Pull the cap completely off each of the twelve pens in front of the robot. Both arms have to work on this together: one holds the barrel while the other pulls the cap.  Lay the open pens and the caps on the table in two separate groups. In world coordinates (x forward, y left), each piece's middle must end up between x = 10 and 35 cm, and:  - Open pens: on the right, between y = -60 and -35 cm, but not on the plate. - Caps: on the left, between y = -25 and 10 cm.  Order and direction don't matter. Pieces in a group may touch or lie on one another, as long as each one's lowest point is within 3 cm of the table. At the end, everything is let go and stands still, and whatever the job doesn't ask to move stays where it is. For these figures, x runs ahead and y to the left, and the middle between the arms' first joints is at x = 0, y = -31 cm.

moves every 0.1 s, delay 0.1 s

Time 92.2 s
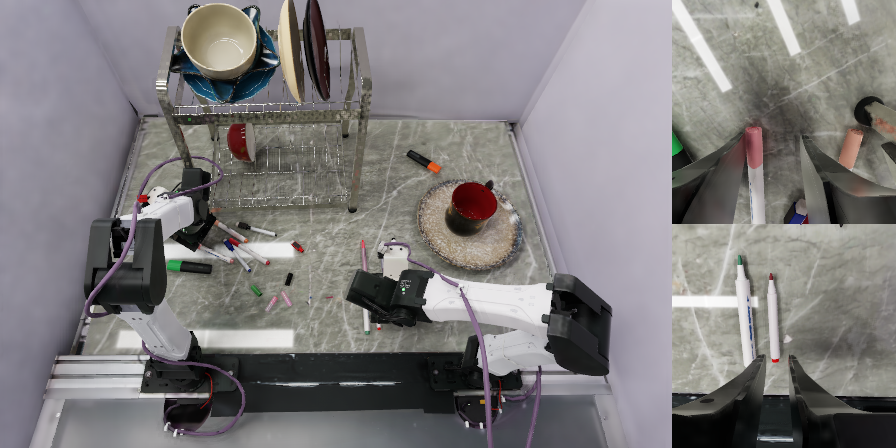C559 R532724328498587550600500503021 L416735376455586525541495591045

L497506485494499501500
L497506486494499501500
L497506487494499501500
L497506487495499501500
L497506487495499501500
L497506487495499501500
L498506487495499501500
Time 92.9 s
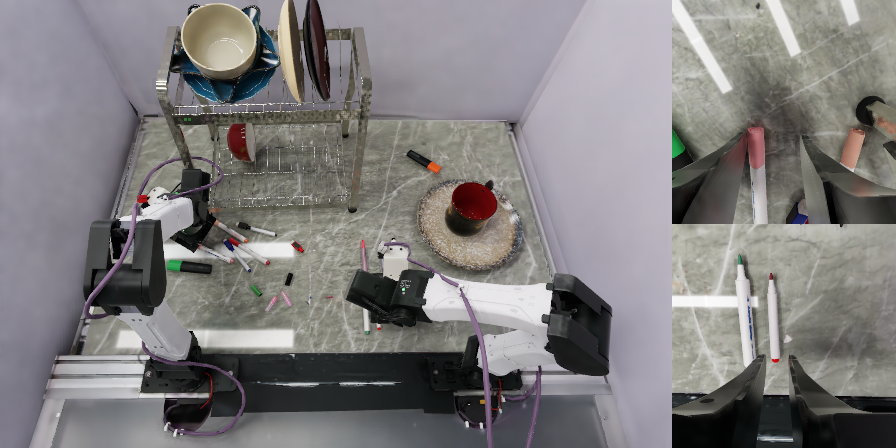C559 R532724328498587550600500503021 L416735376455585525541495591045

L498506488495499500500
L499506489495499500500
L499506490495500500500
L500506491495500500500
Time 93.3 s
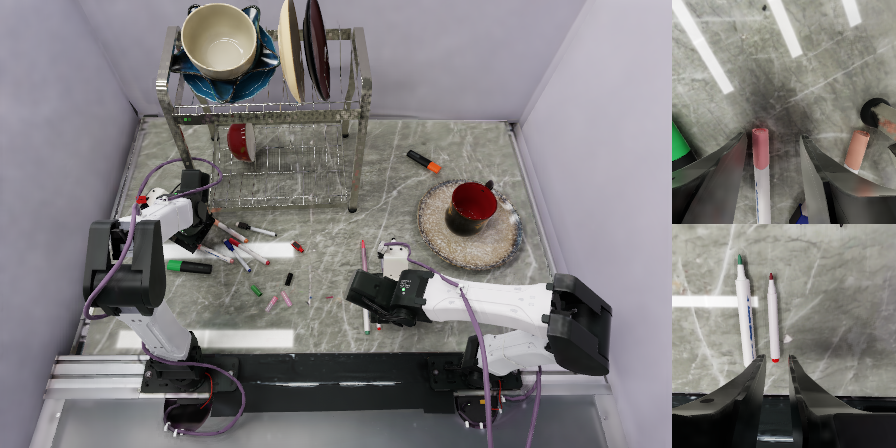C559 R532724328498587550600500503021 L415735375454585524540496591045

L500505491495500500500
L500505491495500500500
L500506491495500500500
L501505491496500499500
L501505492496500499500
L501505492496500499500
L501505492496500499500
L501505492496500499500
L501505492496500499500
L501505492496500499500
L501505492496500499500
L501504492496500499460
L501503492496500499460
L503501496498500498469
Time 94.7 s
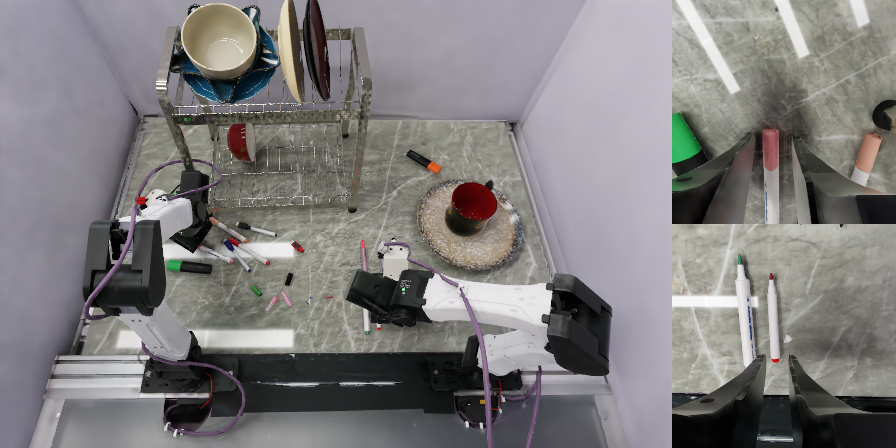C559 R532724328498587550600500503021 L414735373452585521540500592011

L506497501500501498490
R496498499501498499540 L506497501500501498490
R492497499502495498540 L506497501500501498490
R481493498505490496529 L505486502
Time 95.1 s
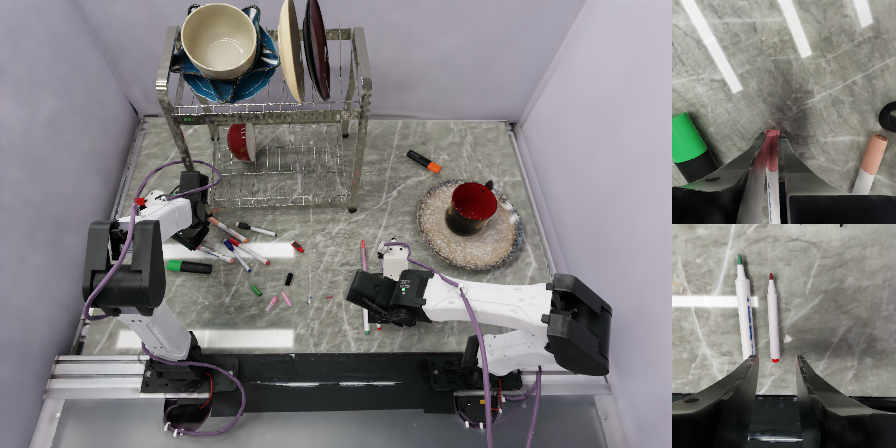C559 R532724328499587549600500504046 L414735373452585521540500592011

R470487498508486494500 L505475503
R461481499512482493500 L505462505500502498490
R461479500514482492500 L505449514504504498490
R465479501515482490500 L507438524510506498490
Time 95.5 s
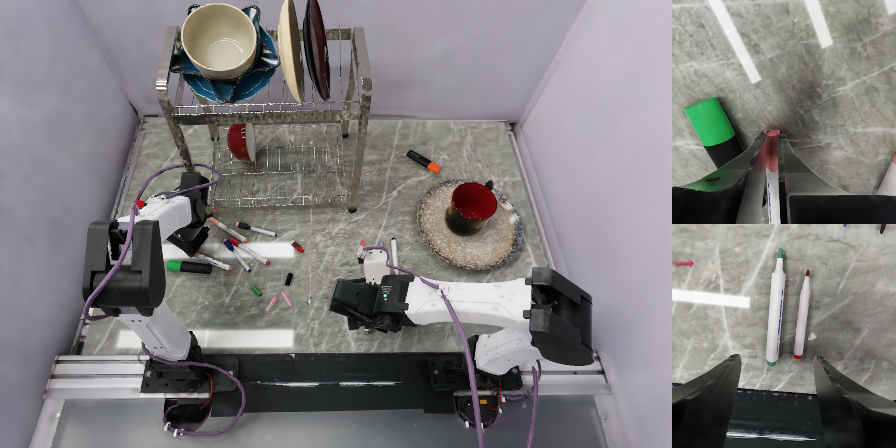C559 R521722326495584554598494519061 L414733366453588509540512591011

R466478501516482488500 L509432527514507498490
R466478502516482487500 L517437519513508498490
R466478502517482487500 L525444513512508498490
R468478502517483486500 L534456506511509498490
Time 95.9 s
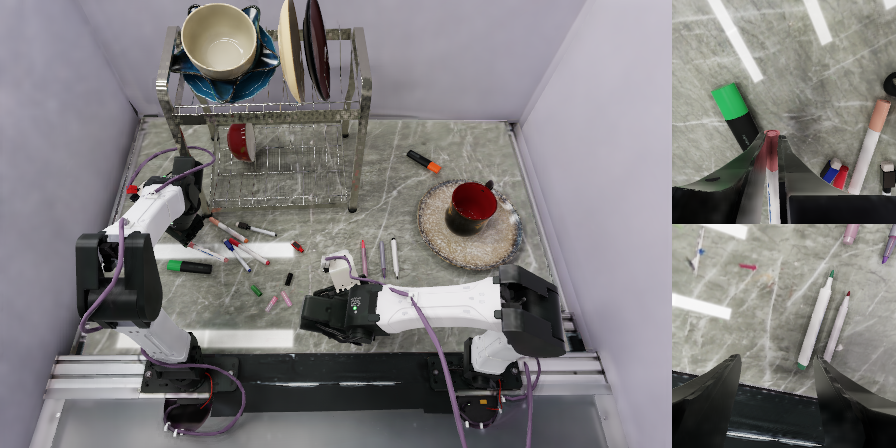C559 R509718325492578562592482535061 L416719366454588513545511589011

R468477502517483486500 L541464503512509497490
R467476501518483485500 L543470501513507497490
R467476501518483485500 L542475500514505497490
R468476501518484484500 L542480496513504497490
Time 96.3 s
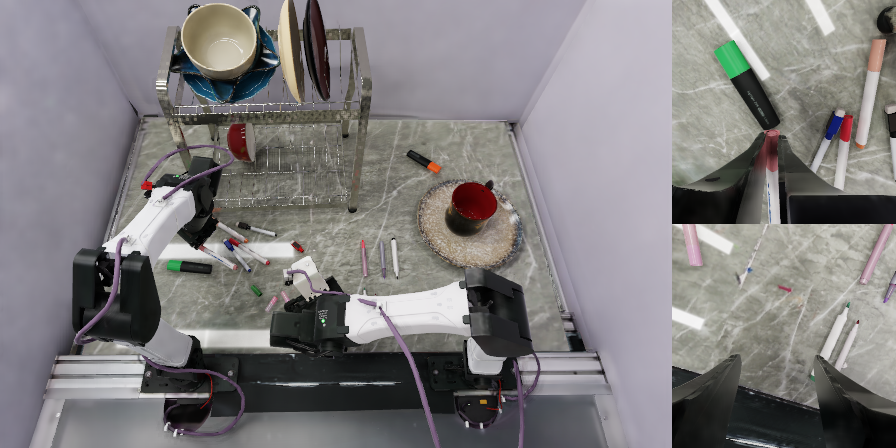C559 R498714324489571569583467546061 L427714362456588518555510583011

R468476501518484483500 L541483495512503497490
R468475501519485482500 L541483495513502497490
R469475500519485482500 L541482496513502497490
R469474499519485482500 L541483495514502497490
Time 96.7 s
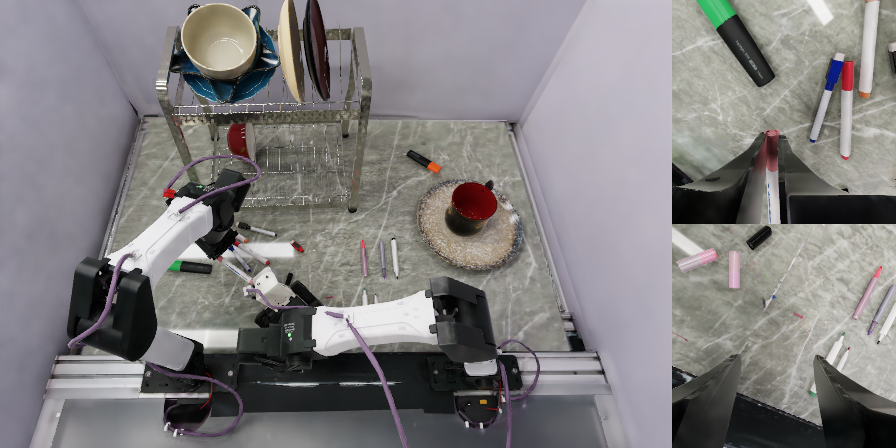C559 R486711323487563576570451552061 L439714354459589520562511578011

R470474499519486481500 L540483495514501497490
R472476502519487482500 L538483496513501496490
R477480504518489483500 L534483499513500496490
R483484505516490484500 L530483502513499495490
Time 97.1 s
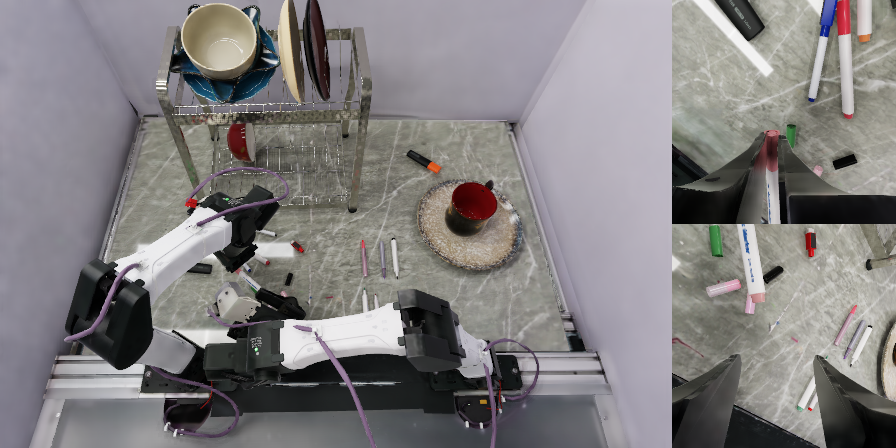C559 R477707323486556582557437553061 L448713348459588523566511574011

R490485504512493489500 L523483508513498495490
R496487504510495493500 L522483510513498495490
R500489503507497496500 L522483512513498494490
R501491503506497497500 L524483512513499494490
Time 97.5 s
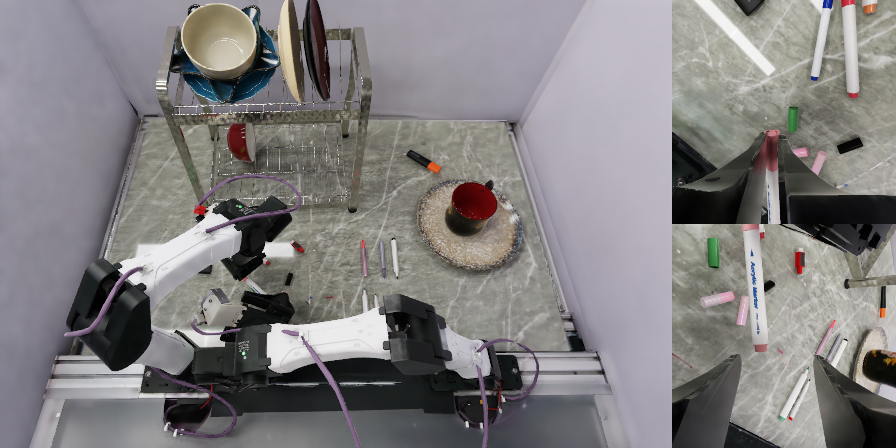C559 R474707324486551585546427551061 L452713344458588523567512573011

R501493502506498498500 L524483514513500494490
R502494503506498499500 L523483515513500494490
R502493503505499500500 L523483515513500494490
R502493504505499501500 L524484515513499493490
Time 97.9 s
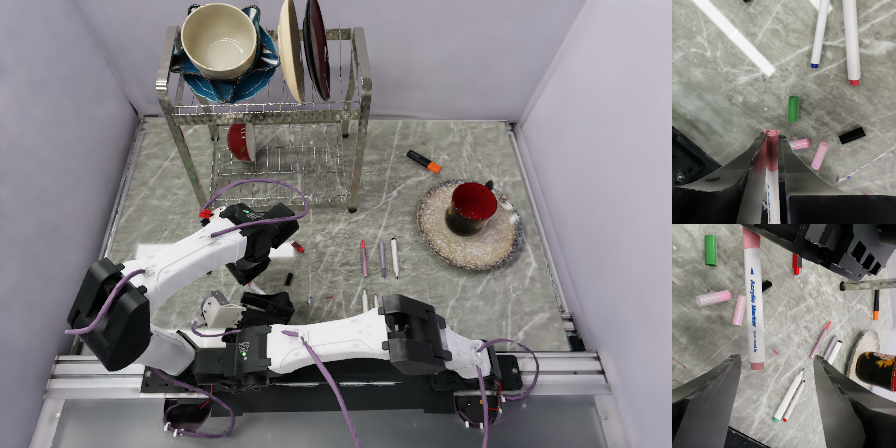C559 R474708325486551585543426551061 L455713342459588525568512572011

R501490503505499502500 L523484516512499493490
R501489502505499502500 L521484517512499493490
R500486502505500503500 L519484518512499493490
R499484502504500503500 L518485518512499493490
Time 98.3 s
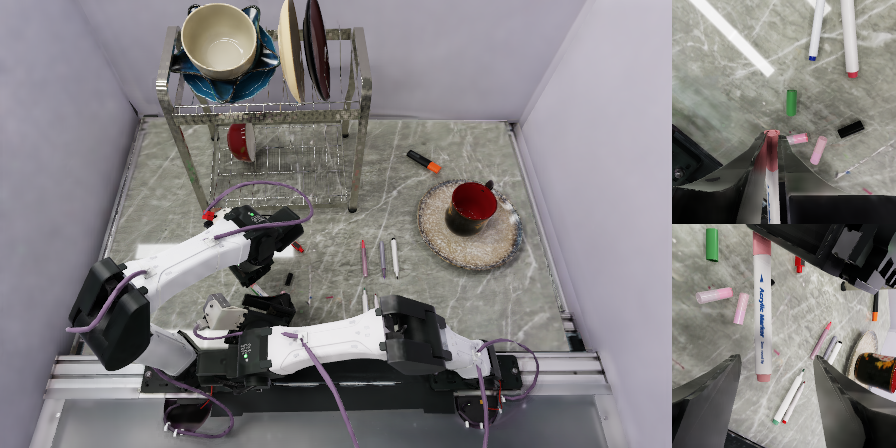C559 R475710325486550585541425551061 L456713341459587525568511572011

R500484502504500503500 L518485519512499493490
R500484502504500503500 L517485519511499493490
R500485501504500503500 L517485519511499493490
R500486501503500503500 L516486517510500494490
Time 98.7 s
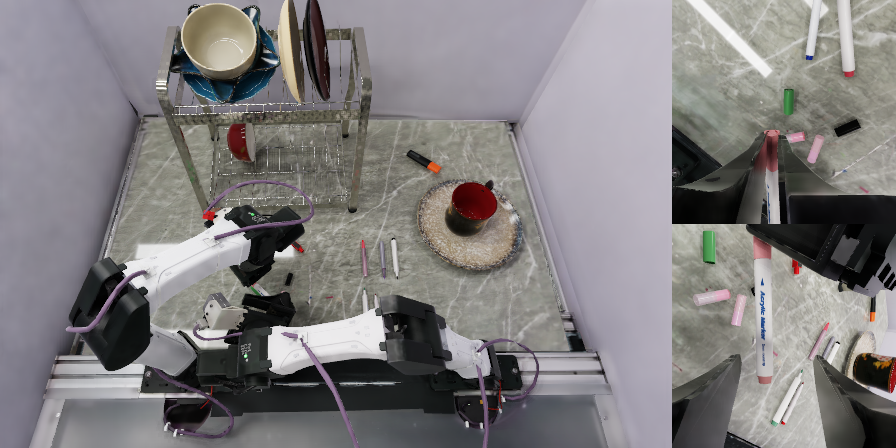C559 R475709325487549586541424550061 L457712342460587527568509572011

R500488500502500503500 L511491513508500496490
R500492500 L507495508505500497490
R500497499 L503498504503499498490
R499502499 L501498502
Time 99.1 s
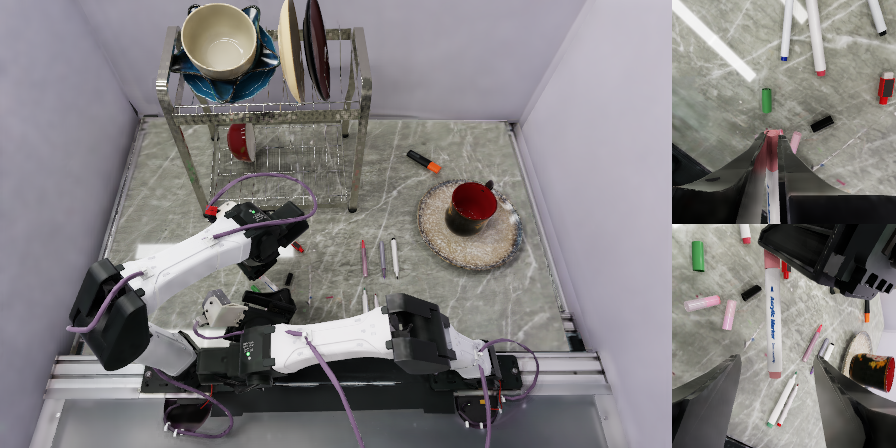C559 R475705326485546588544424547061 L461709346463587533568502573011

R499503499
R499503499
R499503499
R499503499
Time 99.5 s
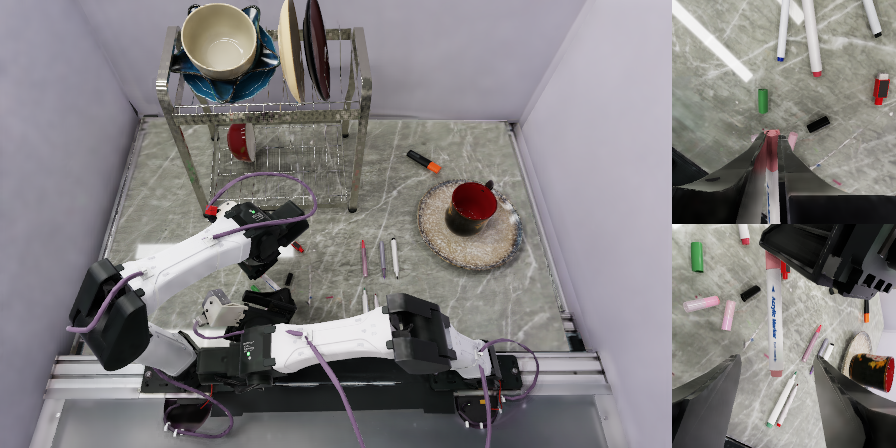C559 R475705326485546588544424547061 L461709346463587534568501573011

R499503499
R499503499
R499503499
R499503499
R504510506499498499500 L500500500
R509517513499497499500 L500499500
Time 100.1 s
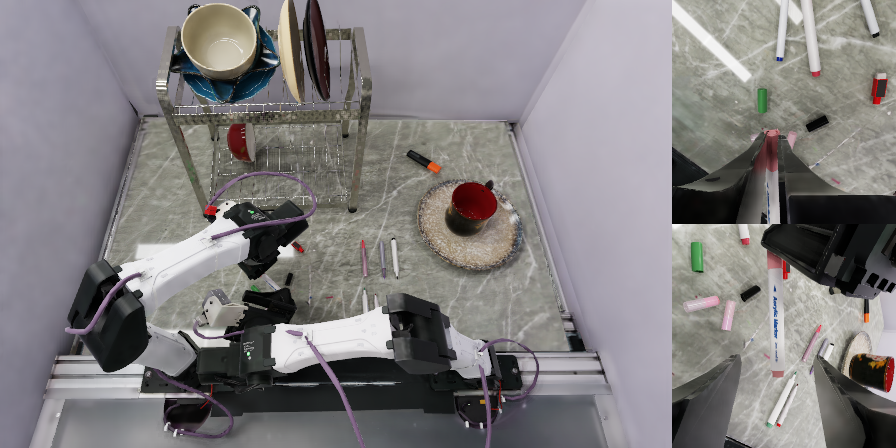C559 R475705326485546588544424548061 L461709346463587534568500573011

R512519515499497499500
R509511515
R501502512498499504460
R499499508498499504460
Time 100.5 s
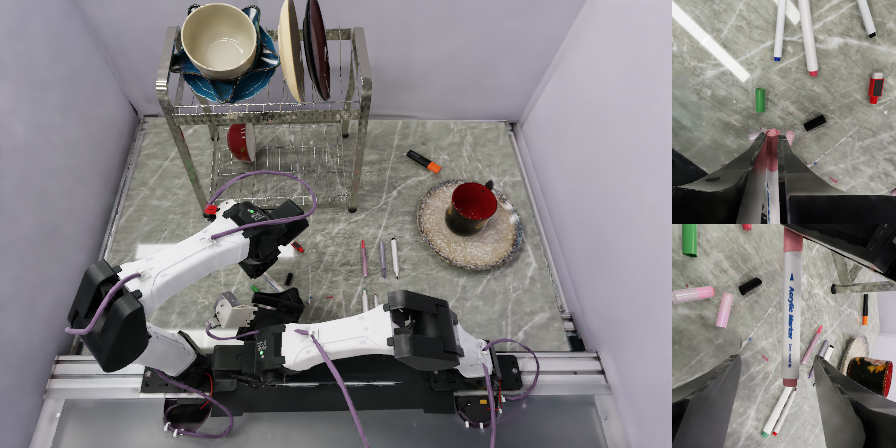C559 R479711329485546588540422548050 L461708346464587535568499573011

R499499504497499503460
R501501503497500502477
R501500502497500502482
R500501501497500501489 L502501501
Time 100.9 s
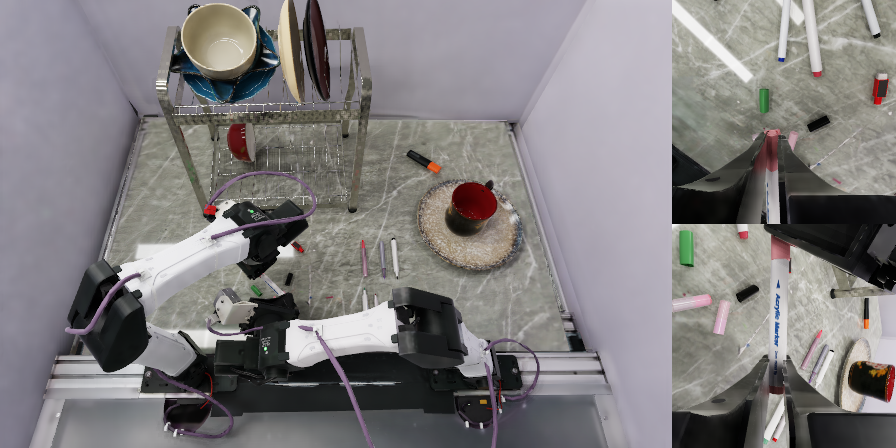C559 R478710330483545588541422548012 L460708346463586534568501573011

R500501501497500501489 L502501501
R500501501497500501489 L502501501
R503502499497500499490 L497498504502499502490
R506503497496499496490 L493495507504499504490
R515504493495498490490 L482488515509498509490
R523505489494497484490 L471480522513497515490
R529507485494497483490 L461479531514496516490
R535509480494497482490 L450479539515496518490
R541514479491501490490 L449493530510498513490
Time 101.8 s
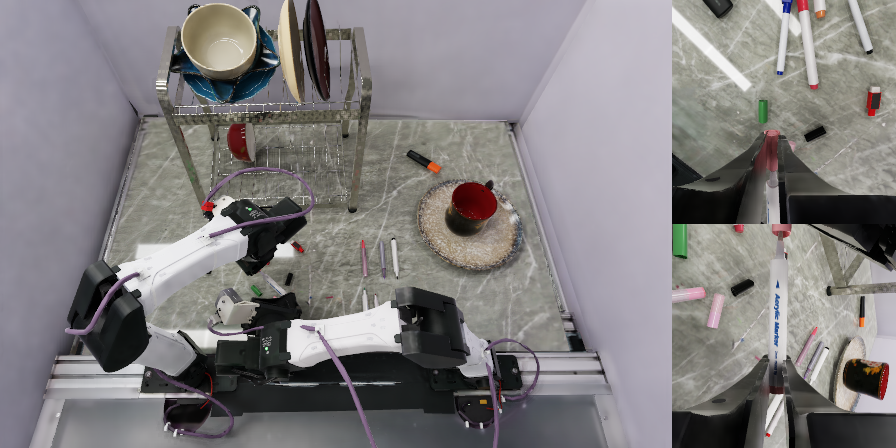C559 R481710329485547587536421549012 L456706350457582537566500575011

R541512483491507503490 L461508514503503505490
R542508490490512513490 L471523496498505499490
R539505495491515519490 L477533486494506496490
R538508498491516521490 L485538481492507493490
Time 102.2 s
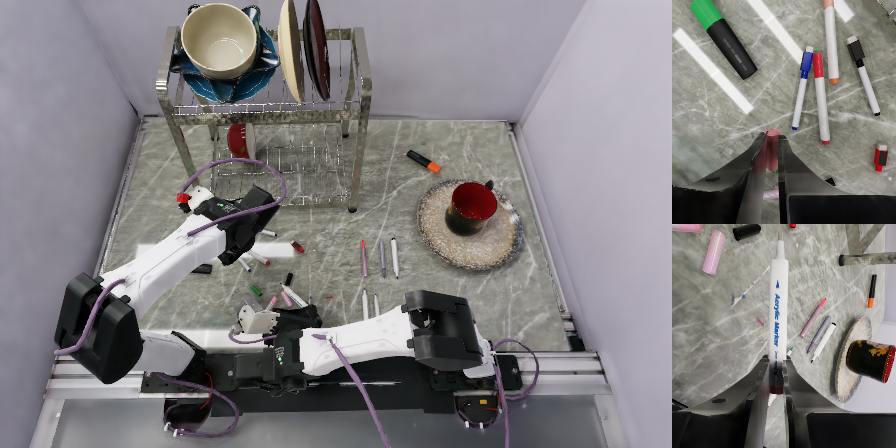C559 R494713324489554584540425553012 L441709353451578539563501577011

R536512499491517522490 L490541479492507491490
R535514500490518522490 L492543480493506490490
R533514502490519523490 L494544481494506490490
R532513503490520523490 L498544487496505492490
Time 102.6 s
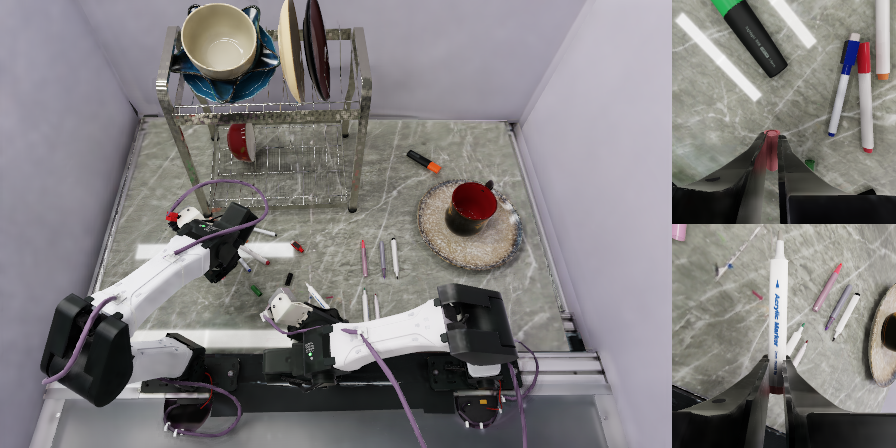C559 R505715324491558581560438551012 L436720346457584534566503575011

R532514502491519523490 L502544493498505494490
R532514501491519522490 L505535499500504495490
R533515501491519522490 L505528502500503496490
R532515501491520522490 L505520504500502496515
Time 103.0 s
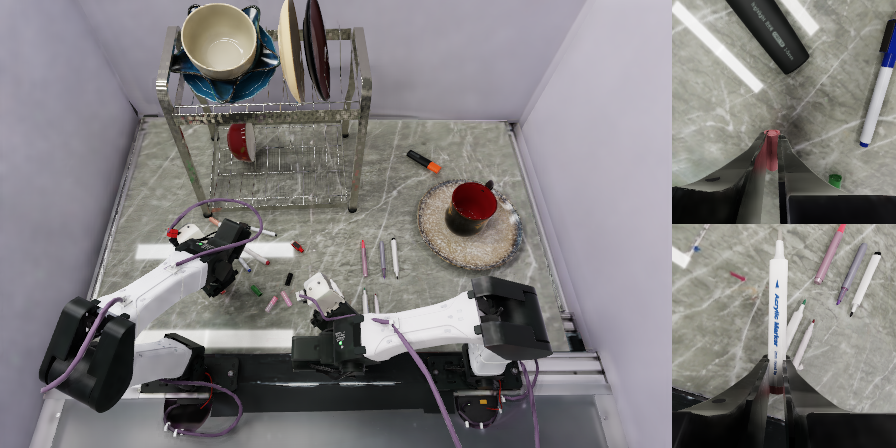C559 R515717325493562578579456542012 L436730344461586533568503574011

R532515501491521521490 L505516504500502497515
R532515501492521520490 L504513500499501498513
R532516501492520520490 L502511497
R533517501492520519490 L501503495498501499500
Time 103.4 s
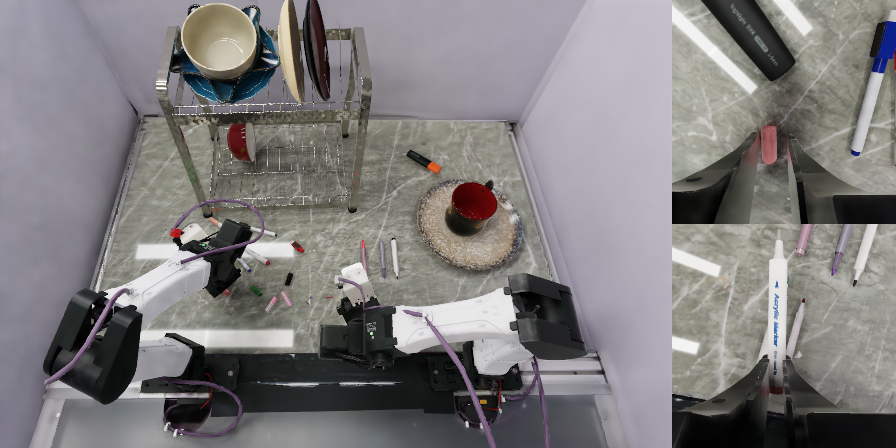C559 R524719326494565576592474530012 L436732346462585535568500573025

R533516500492521519490 L501495494498501499500
R532519500492519517490 L496483495497497497500
R532522500493517514490 L492471498497492495500
R527530499494512509490 L480472504497485492535
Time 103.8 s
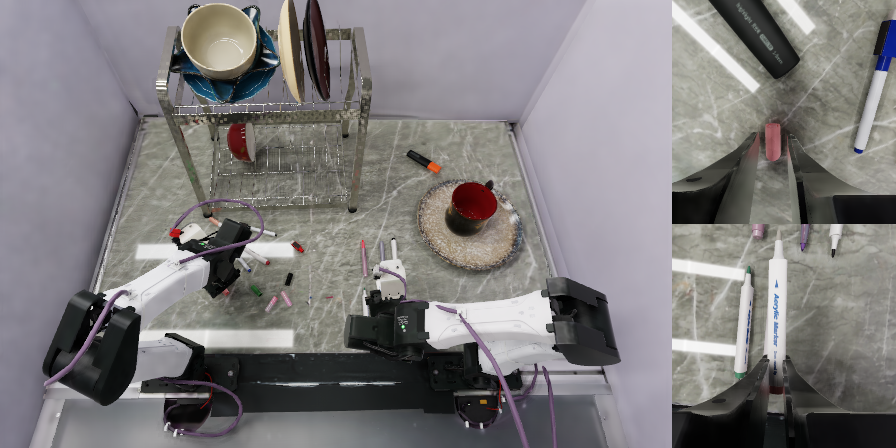C559 R535723327496569573599495511012 L435728346462586534566500575025

R519535499496507505490 L470482505495480490535
R509533498497504502490 L463497502493478490525
R502528499497502501490 L463504502492478490500
R497520499498502501514 L466507506493479490500
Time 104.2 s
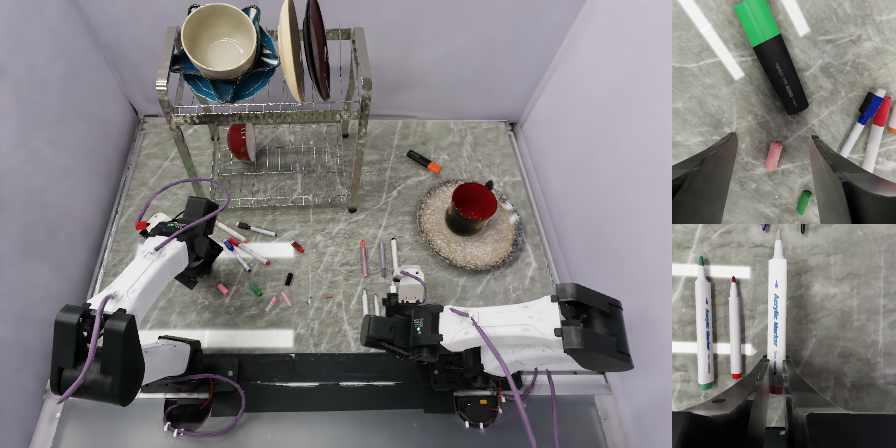C559 R540730327497570571600499506012 L424722350460589524546497589060

R497517499498501501514 L467506509494479490500
R501513498498501500513 L471508511496481491500
R503511498 L475510510497482492500
R505504498498501498500 L481516508497486494500
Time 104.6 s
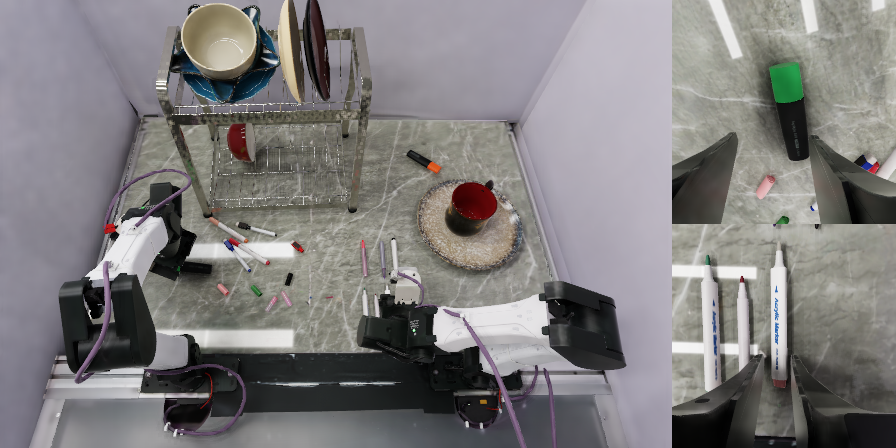C559 R537732327495570571600502505025 L411724353462592508521500598060

R507499498498501497500 L485520508499489495500
R507499497498501497500 L492516508501493496500
R506492498498501497500 L496515509502495497500
R504487498498501498500 L498513509503497497500
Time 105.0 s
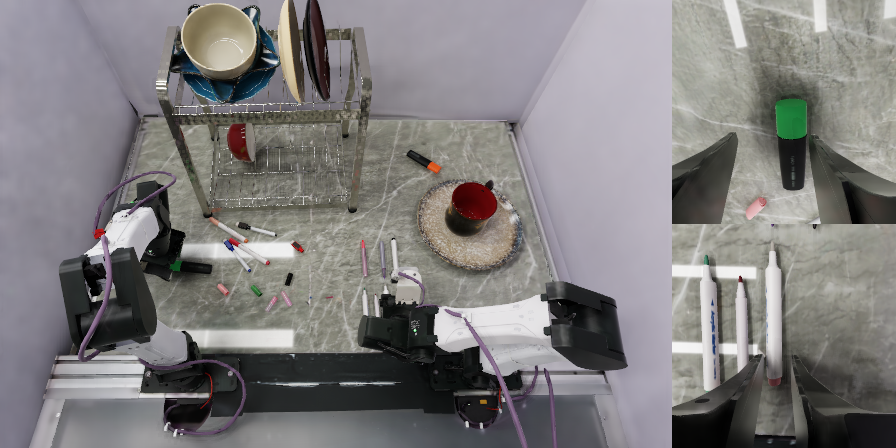C559 R538732327496570571600501505025 L406729354463593502513503599060

R503484498 L498515507502497497500
R504486498498501497500 L498514506502497497500
R506491498498501496500 L499513504502498497500
R507493498498501496500 L501514502501499497500
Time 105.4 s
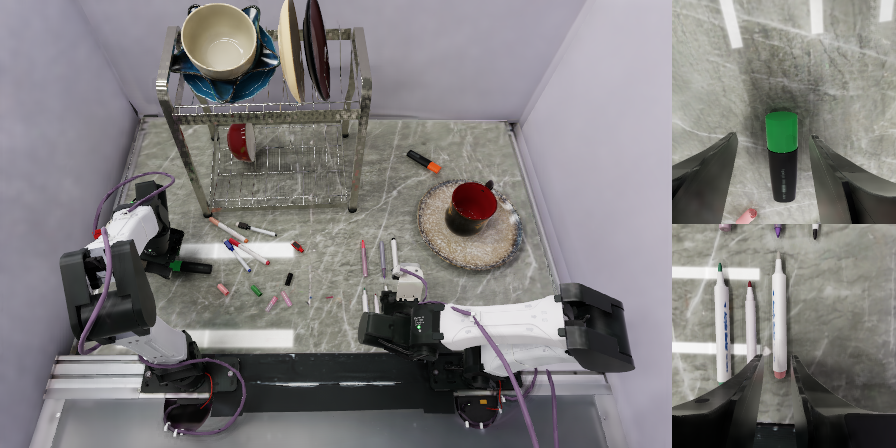C559 R537727327495570571600502505025 L405731356463593503511502599060

R507493498498501496500 L502515501501499497500
R505492498498500497500 L503518499500499497500
R504491498 L504518497499499497500
R504495498498500498500 L504516495499499497500
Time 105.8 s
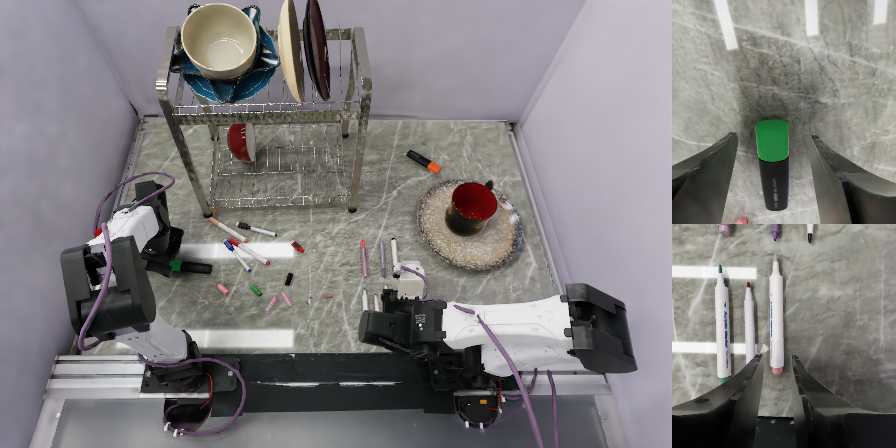C559 R538724327495570571600502505025 L404733357463593504511500599060

R504498498498501497500 L504513495499499497500
R504501498498500497500 L505511495499499497500
R503501498498500497500 L505510495499499497500
R503502499498500497500 L505510494499499496500
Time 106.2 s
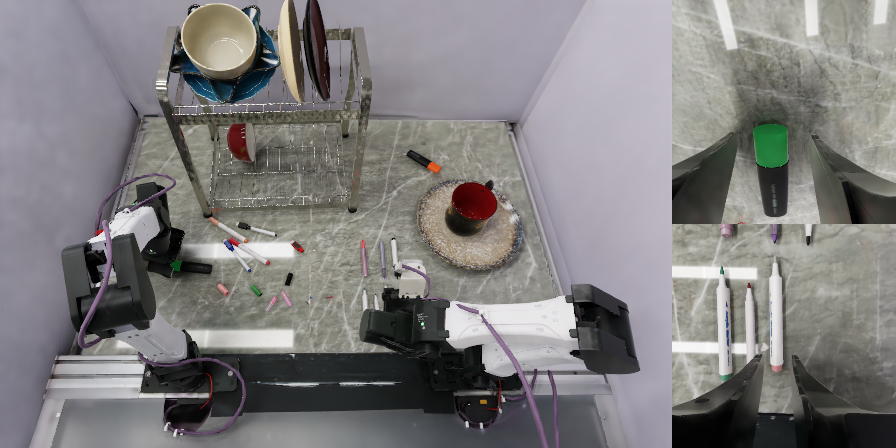C559 R538723327495570571600502505025 L404734358463593504511500599060

R503502498498500497500 L505510494499499496500
R502501499 L504508495499499497500
R502501499 L503505497
R502502500 L502503499
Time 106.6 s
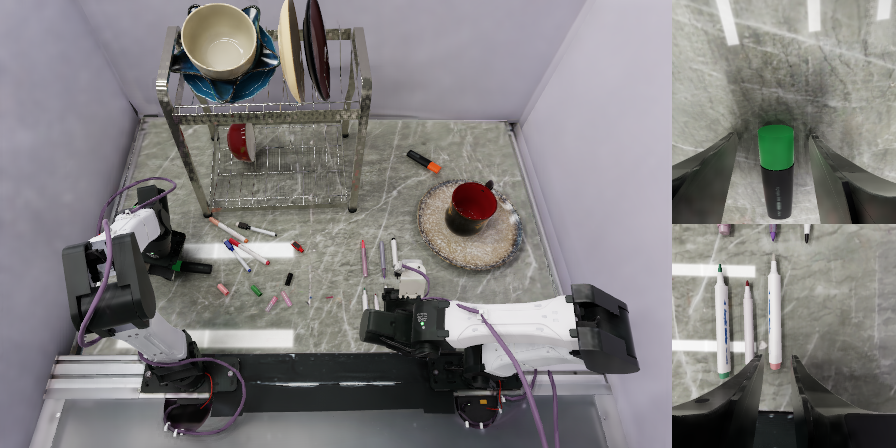C559 R538723327496571570600500505025 L405735356465594503510501599060

R502502500 L501503499
L501503499
L501503499
L501503499
L501503499
L501503499
L501503499
L501503499
L501503499
R497499501498499500540 L501503499500500499460
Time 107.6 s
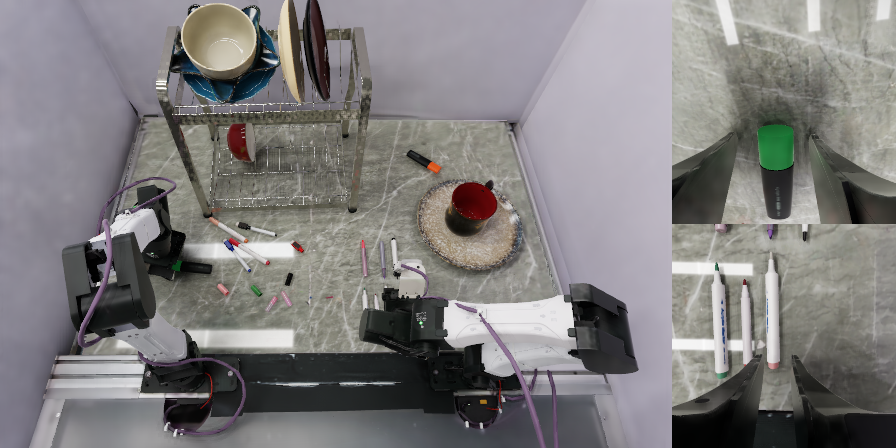C559 R539723327497571570600500505025 L405735356465594503510501599060

R494499502495497500540 L501504499500500499460
R485496505489493501529 L501505499500500499460
R474493507484489503500 L501503498499500499475
R464489508481484505500 L501502498499500499475
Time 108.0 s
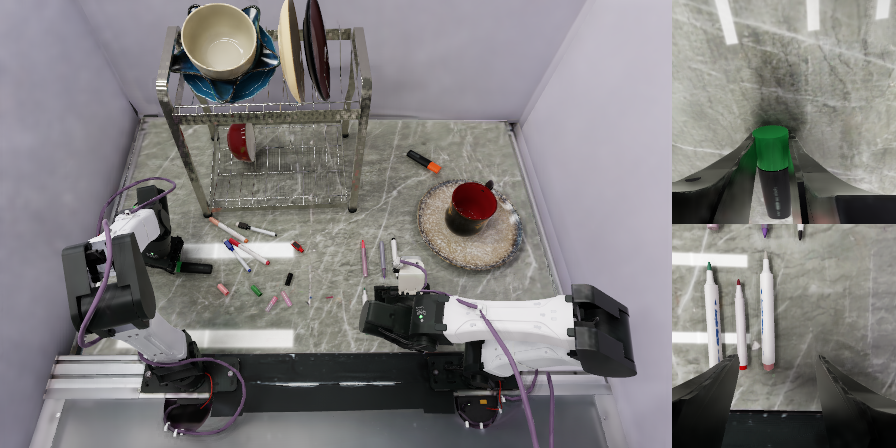C559 R539723329498577564600498505065 L405735357465594503510500599026

R460490507479480506500 L501502498499500499476
R459490505478478507500 L501491498
R458490504478477508500 L501479498
R457489503479476510500 L505467498502503498490
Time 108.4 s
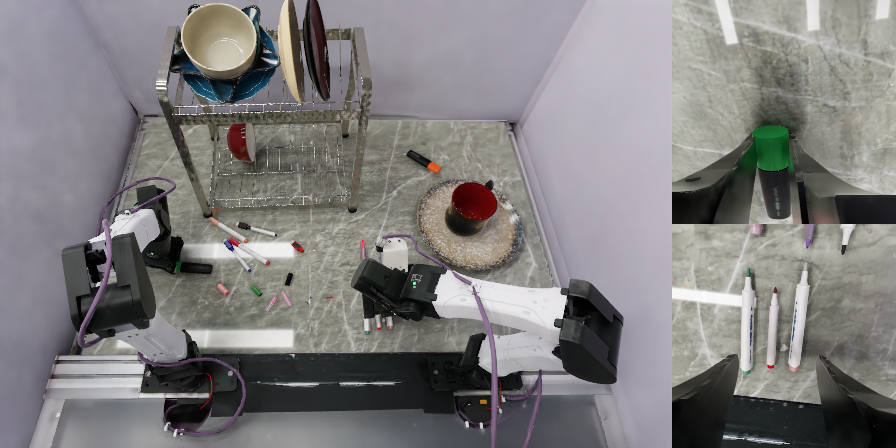C559 R530721333489589545598503518065 L405735356466594503510501599026

R457488503479475512500 L509455499506505497490
R458487503480475513500 L519451500511507497490
R459486503480476514500 L528453499512509497490
R460486502480476514500 L537465496511511497490
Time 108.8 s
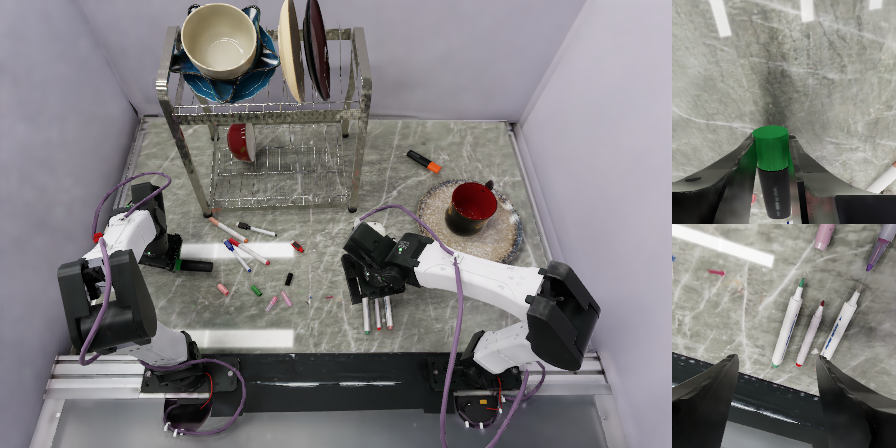C559 R520718336475594523593516533065 L409725355469595511512492599026

R463486500480476514500 L544476492509511496490
R465486499480476515500 L546485487508510495490
R465485498480477516500 L545487486508508495490
R465483498481477518500 L544486489510508496490
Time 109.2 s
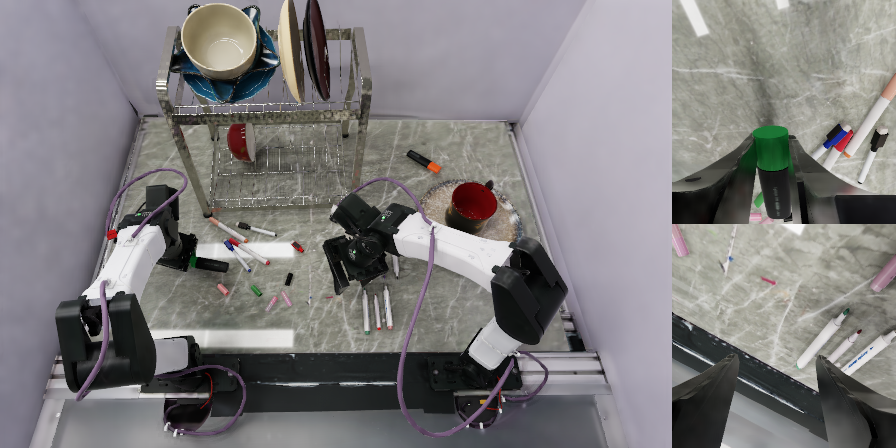C559 R510716340463593500583533545065 L423721353476594523524483595026

R465482498481478519500 L544485490511507496490
R466482497481478520500 L543486491511506497490
R467481497481479520500 L542486491511506497490
R467480497481479521500 L541487491511505498490
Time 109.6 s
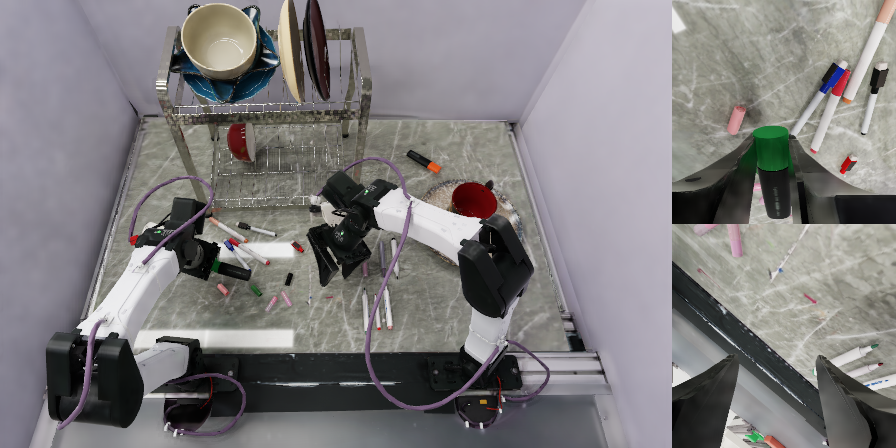C559 R501713343453585478569551552065 L438718350484592535533471590026

R468479496481480522500 L538487491512504499490
R468479495481481524500 L536486493513502500490
R471479493482483523500 L531486495513501500490
R478481491485487519500 L520486500512499501490
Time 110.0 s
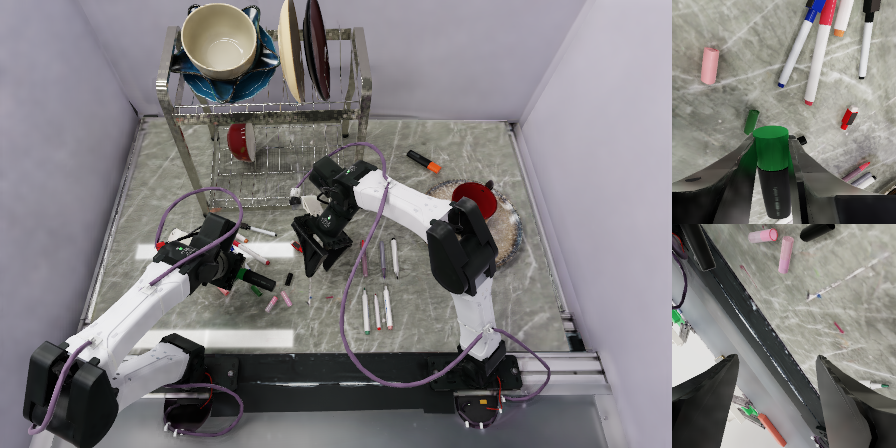C559 R491711346445572458550569553065 L453716346491589544541463583026

R481482489486489518500 L514487502511498501490
R483482488487491516500 L511487504511497501490
R482483490488492516500 L512487504511499501490
R483486491489493514500 L512487504511499501490
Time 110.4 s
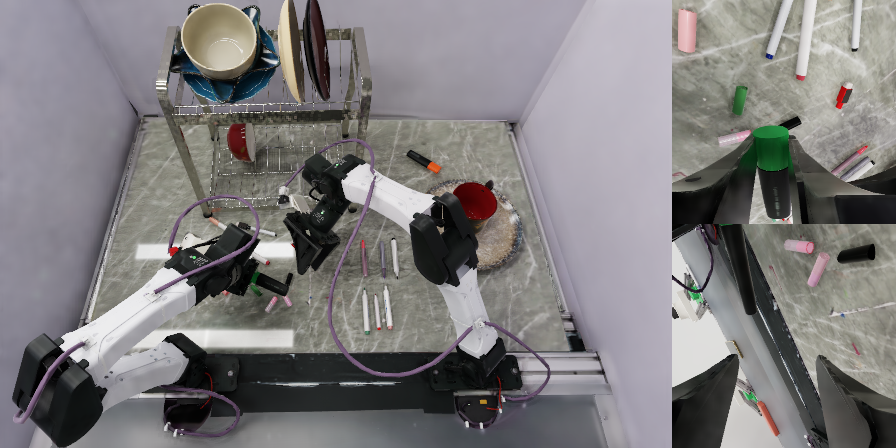C559 R487709346441561448537578550065 L459716344493587549542458581026

R486487490490494513500 L509487505510499501490
R489487490492495511500 L504488506509498501490
R490488488493496509500 L500489507508498502490
R490489487494497508500 L497490507507498502490
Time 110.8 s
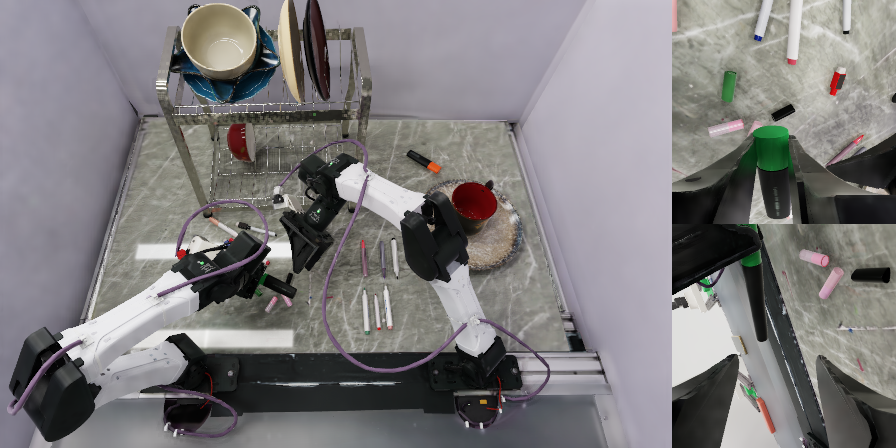C559 R485709345439556443531582548065 L462715344494585552542455579026

R489491487494498508500 L497491506506499502490
R489493485494498508500 L497491506506499502490
R489494484494498507500 L497491506506499502490
R491495485495498506500 L498491505505499501490
